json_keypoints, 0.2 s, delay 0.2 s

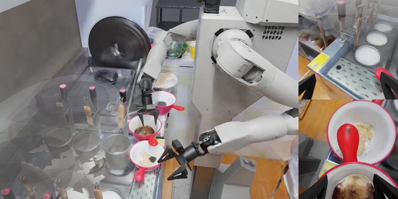R 343 107 155, -18 53 -83, 94 33 0, 64. L 237 428 192, 80 47 -38, 50 -86 0, 89. Camera 217 1082 982, 11 -82 -56, -99 -13 0
{"right": {"points": [364.5, 44.3, 255.1, 303.2, 93.5, 155.2, 382.5, 121.3, 155.5]}, "left": {"points": [141.0, 372.2, 237.0, 264.7, 380.9, 191.9, 209.6, 475.5, 192.0]}}

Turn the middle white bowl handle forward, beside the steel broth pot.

{"right": {"points": [361.6, 57.2, 247.3, 295.3, 102.3, 148.5, 373.3, 135.7, 147.8]}, "left": {"points": [141.0, 372.4, 236.8, 264.6, 381.1, 191.6, 209.7, 475.5, 191.8]}}
